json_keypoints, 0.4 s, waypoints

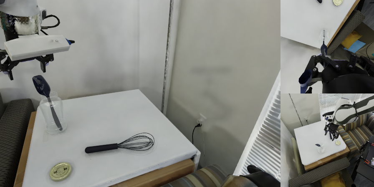R 567 204 290, 10 42 -90, -99 16 -3, 87. Camera 334 -360 492, 76 47 -45, 54 -84 4
{"arm": {"points": [555.1, 153.7, 397.9, 619.6, 195.9, 291.3, 513.6, 213.1, 288.2]}}

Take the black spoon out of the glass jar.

{"arm": {"points": [656.5, 199.9, 352.3, 698.2, 267.9, 247.8, 592.5, 248.2, 248.0]}}
